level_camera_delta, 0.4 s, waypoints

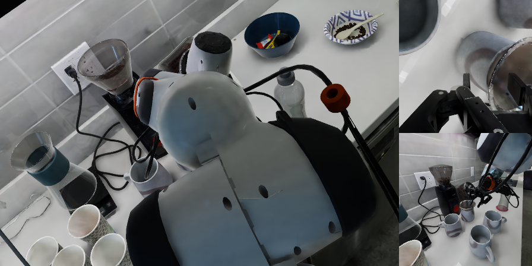R -252 737 603, -40 91 13, -88 -42 21, 50. Camera 846, -25 75 62, 95 31 0

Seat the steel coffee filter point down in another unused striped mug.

R492509503500501502501
